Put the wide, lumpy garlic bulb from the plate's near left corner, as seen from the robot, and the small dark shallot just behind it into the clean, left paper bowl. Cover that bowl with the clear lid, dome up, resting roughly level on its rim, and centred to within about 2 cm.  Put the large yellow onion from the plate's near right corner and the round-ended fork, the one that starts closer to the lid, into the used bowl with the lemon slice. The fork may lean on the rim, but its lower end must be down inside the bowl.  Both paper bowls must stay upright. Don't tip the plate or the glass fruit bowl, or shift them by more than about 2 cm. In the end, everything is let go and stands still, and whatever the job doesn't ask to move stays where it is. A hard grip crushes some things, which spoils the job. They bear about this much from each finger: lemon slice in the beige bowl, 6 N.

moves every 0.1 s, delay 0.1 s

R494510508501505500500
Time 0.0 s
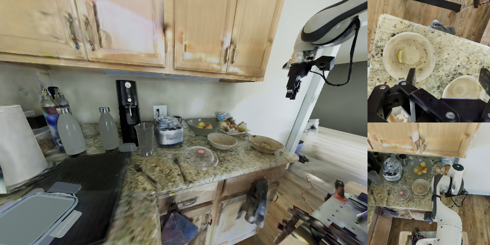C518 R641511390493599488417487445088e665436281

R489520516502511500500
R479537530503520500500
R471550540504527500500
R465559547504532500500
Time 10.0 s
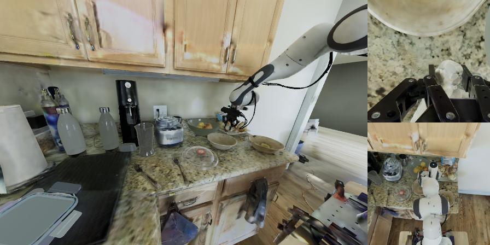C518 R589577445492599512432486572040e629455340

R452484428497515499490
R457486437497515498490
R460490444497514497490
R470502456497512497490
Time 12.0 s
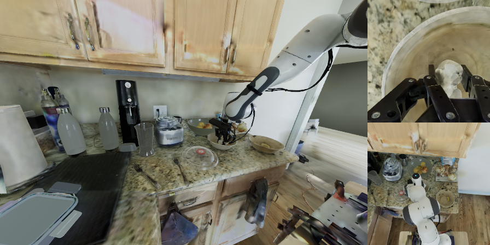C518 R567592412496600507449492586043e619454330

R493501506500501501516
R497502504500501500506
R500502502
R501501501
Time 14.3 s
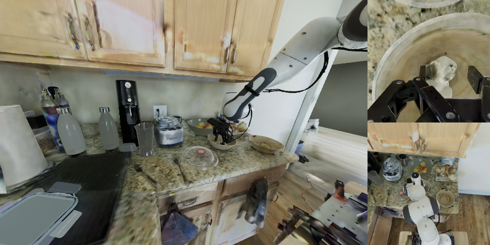C518 R565592413496600508450491586062e618455331

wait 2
R501485499
R501471499
R505455504500500500486
R509445510500500500486
R518453523503491500489
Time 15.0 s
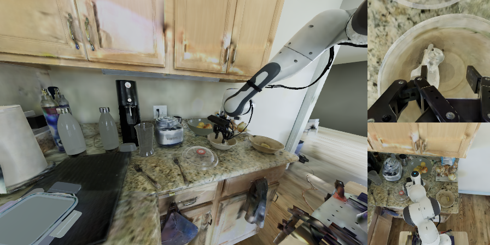C518 R565587413496600507450492586059e620452330

R525465535505483500500
R536485551507475500500
R545499563508470499500
R548507572509468499500
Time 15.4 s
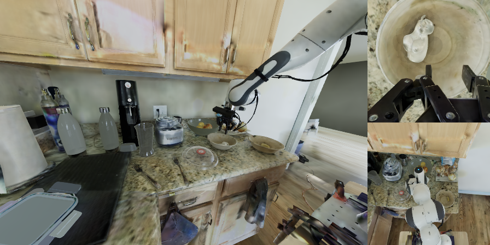C518 R573573423495599511437488577047e628448327

R545511578510467500500
R539514580510466501500
R536515581510466502500
R532516579510467502500
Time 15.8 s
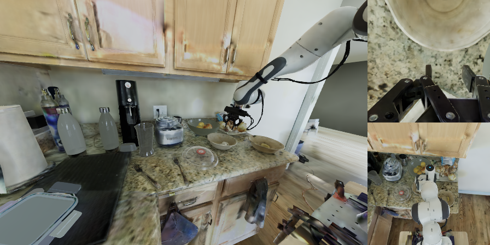C518 R591572441493598517416485552047e632450335

R531515577510469502500
R525514570509472502500
R520514564509475503500
R513513553507480503500
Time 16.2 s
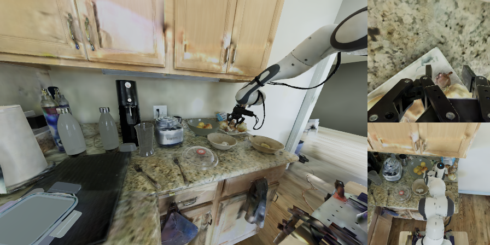C518 R605574459488597521404483523047e638456344

R509513545506484503500
R501511532504490503500
R495510522503494503500
R492509515502496503500
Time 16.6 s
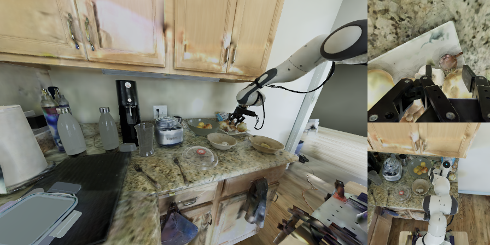C518 R611575469484596523402482508047e641460350

R491509511501497503500
R492508510501498503500
R494509510
R496508509
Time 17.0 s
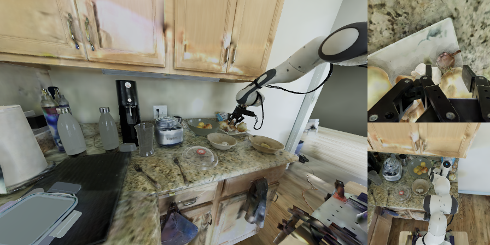C518 R609575471483596524402481506047e642462351

R498507507
R499504505
R499500502
R499498501
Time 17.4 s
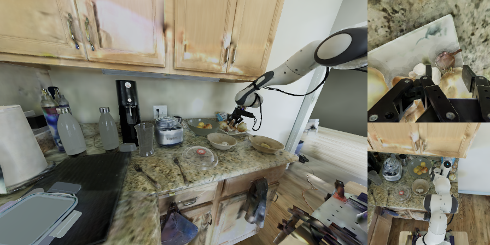C518 R609578472481595523402479505047e641464353

R500497500
R500498499
R501499498
R501499498
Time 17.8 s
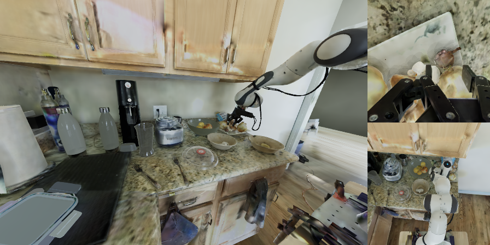C518 R608577473481595524402479505047e641464354

R501499497
R501499497
R501500497
R501500497
R501500497
R501499497
R501499497
R500498498
R500498498
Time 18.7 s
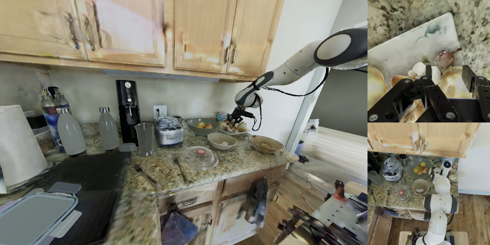C518 R608578473481595524402479505047e641464354

R500498499
hold
hold
hold
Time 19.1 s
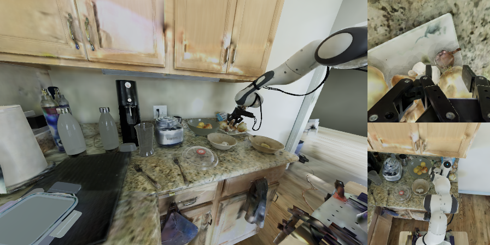C518 R608577473481595524402479505047e642464353

hold
R497510505
R494519510
R492527513
R490533516
R491528517
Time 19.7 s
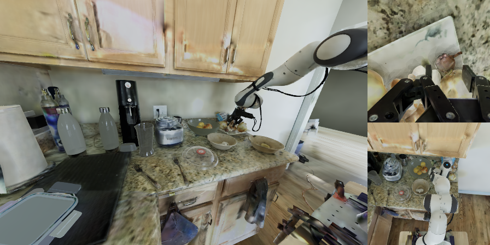C518 R608580472481595523402479505047e641465354

R491526518
R492523518
R492521517
R493517516
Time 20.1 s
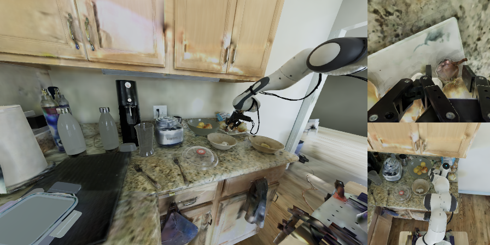C518 R607586473481595523402480505047e640469357

R493516515
R494515515
R494515515
R494516514
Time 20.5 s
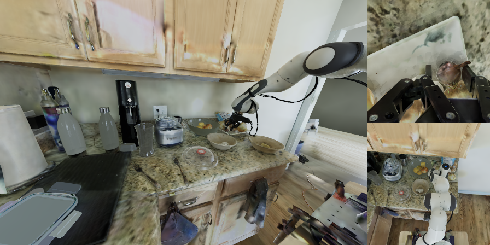C518 R606589475481595523402480505047e639471359

R493516514
R494514513
R494511513
R495509512
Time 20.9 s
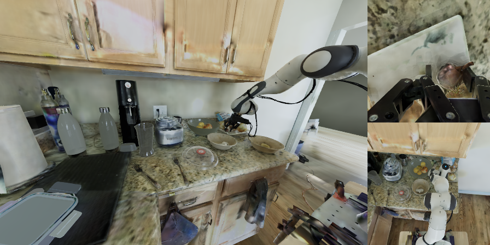C518 R605592475481595523402480504047e639473360

R495507511
R496507511
R496506510
R496506509
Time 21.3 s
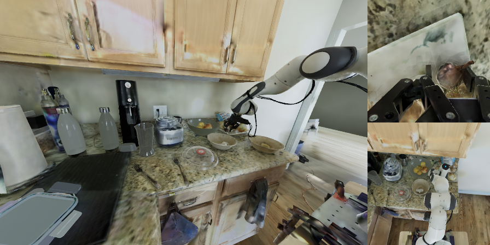C518 R605592476481595523402480504047e639474360

R497505507
R498503504
R499501502
hold
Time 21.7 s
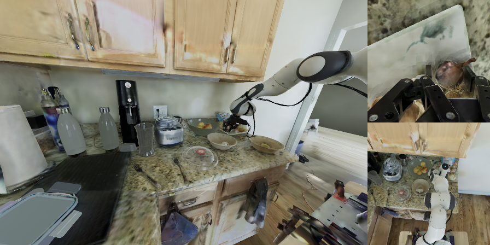C518 R604594479481595524402479505047e638477362

R501499498
R501499498
R501499498
R501499498500500500460
R501499497500500500460
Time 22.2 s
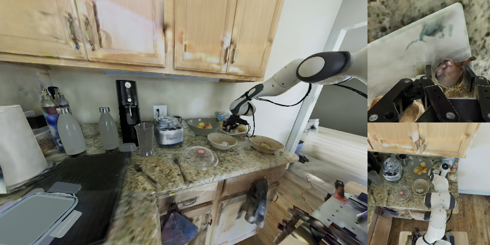C518 R604594479481595525402479505046e638477362

R501499497500500500460
R501499497500500499463
R501499497500500499463
R501499498500500499463
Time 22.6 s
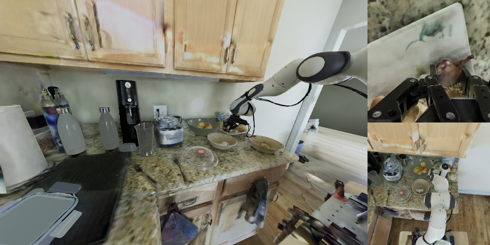C518 R604594479481595524402479505037e638477362

R502499498
R502499498
R502499498
R502499498
R502499498
R501499498
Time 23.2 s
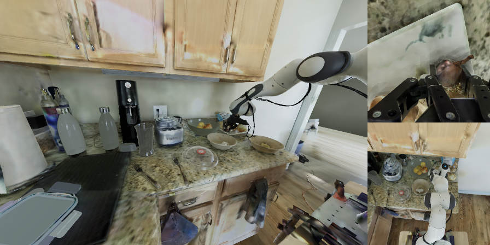C518 R604594479481595525402479505037e638477362

hold
hold
hold
hold
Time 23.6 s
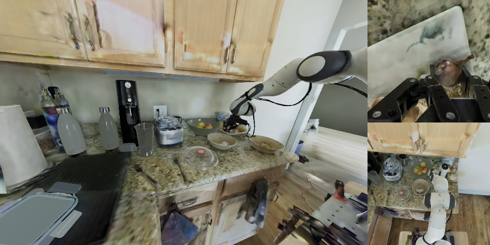C518 R604594478481595524402480505037e638476362

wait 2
R503486498
R506472494
R508457488
R508447481
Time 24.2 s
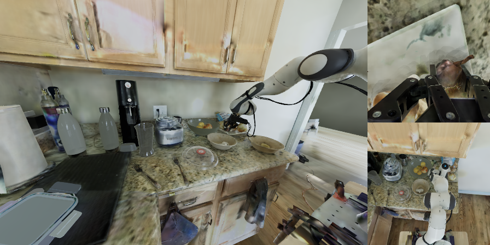C518 R605591478481595525402479505037e638474360

R497452465
R485461451497499500490
R468476434496499500490
R456487424497499499490
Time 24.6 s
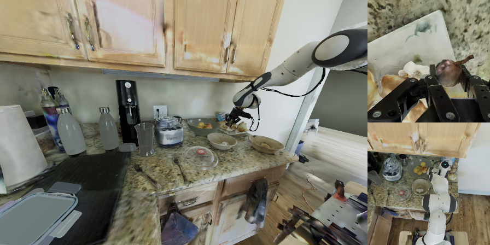C518 R603577472481594527402479505037e639463352

R449492420
R448494420
R451494426499493497490
R456494432499487494490
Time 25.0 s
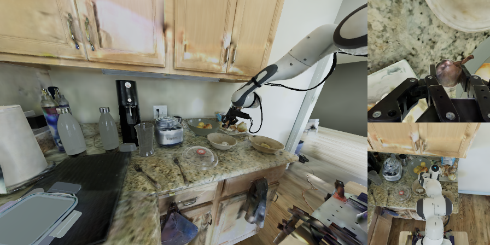C518 R585575450481595524402479504037e634454341

R463494445499478491490
R467495456500473488490
R474498467499470487490
R478502474498469487490
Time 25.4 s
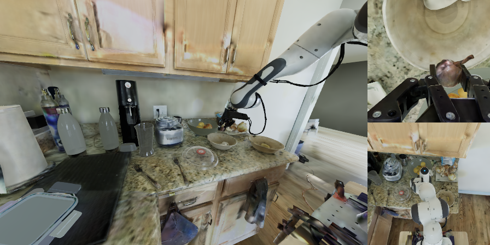C518 R572574432485597520402488484037e631450333

R483510481498475489490
R483517486498480492490
R487528493498487495490
R490539498498492497490
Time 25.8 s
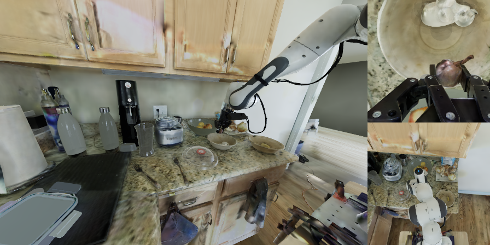C518 R567575426490598518407497464037e629450331

R494540503498495498490
R494536508499496499490
R493529510500497500490
R492523511501497500490
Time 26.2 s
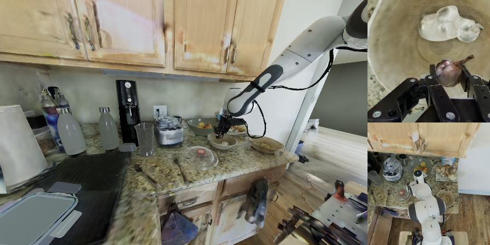C518 R566585422492599515408498460037e626453335

R491520512501497500490
R491519512501497500490
R491515512
R491511512
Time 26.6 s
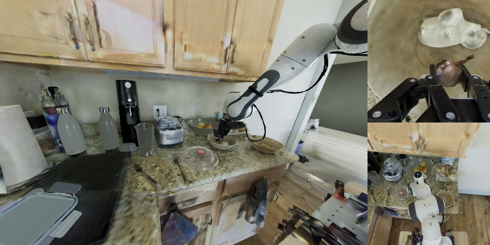C518 R567590422492599515409499460037e624455337

R492507512
R492505511
R493504510500498501514
R495504507500498500511
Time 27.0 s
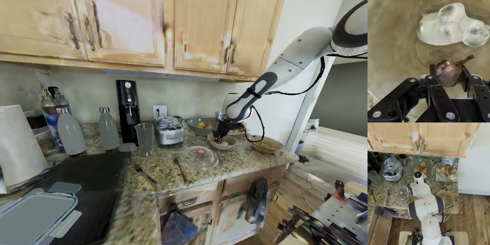C518 R565592424492599515409499459037e623457339

R497503504500499500511
R499501501499500500506
hold
R502499498
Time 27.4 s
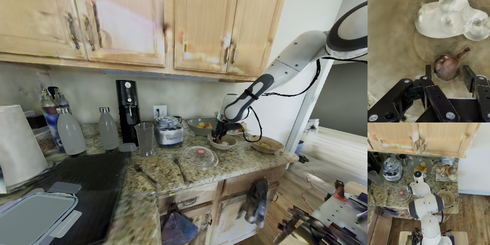C518 R564593426492598516409499457048e622459340

R502499497
R502499497
R502499497
R502499497
R502499497
R501498497
R500498497
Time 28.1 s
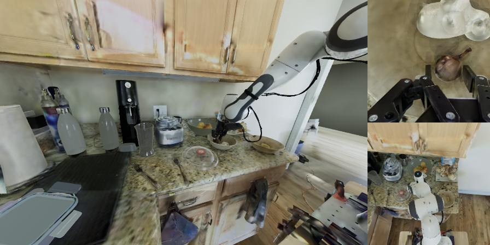C518 R565593426492599515409499458048e622459340

R500498497
R500498498
R500498498
R501498499
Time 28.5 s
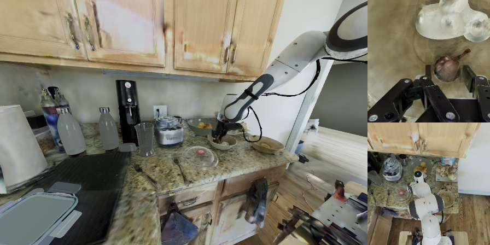C518 R564594425492599515409499458048e623459340

R501498499
R501499499
hold
hold
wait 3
